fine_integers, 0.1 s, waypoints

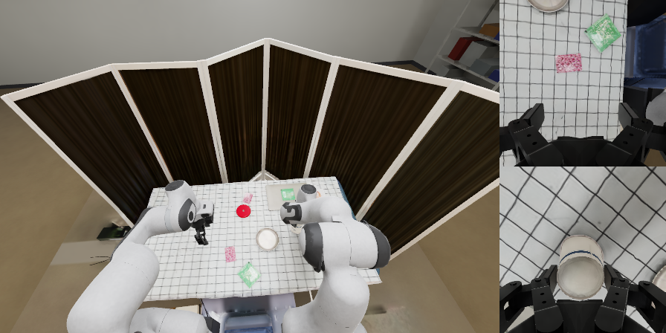R 511 -287 80, 0 0 -100, -63 77 0, 54. L 344 187 287, -12 -19 -97, -98 -10 14, 85. Camera -40 -45 1158, 68 3 -73, 2 -100 -3
51087,-28654,7958,10558,-29561,57,5360,34443,18677,28717,21809,-19394,487,8494

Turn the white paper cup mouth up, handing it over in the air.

51095,-28641,7880,10661,-29552,-11,5403,35935,12733,26849,21159,-16875,1191,8493
